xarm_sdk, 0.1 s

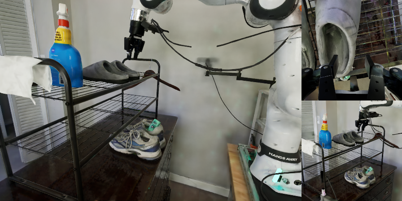R 672 -46 421, 20 -4 -98, -15 -99 1, 50. Camera 276 681 434, 35 -90 -28, -93 -37 5
arm.set_servo_cartesian([671.8, -46.1, 420.5, 179.6, -12.0, -8.8])
arm.set_gripper_position(484)

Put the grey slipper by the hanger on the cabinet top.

arm.set_servo_cartesian([672.1, -50.0, 421.9, 179.1, -11.8, -8.3])
